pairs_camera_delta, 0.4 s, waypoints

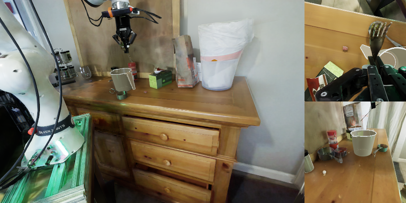R -138 -271 789, 8 97 24, -98 3 21, 6. Camera 347, -10 -89 -45

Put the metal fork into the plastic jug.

position x=-58 y=+39 z=+67 rotation rx=-14.5 ry=+0.6 rz=+5.1 grip=-6
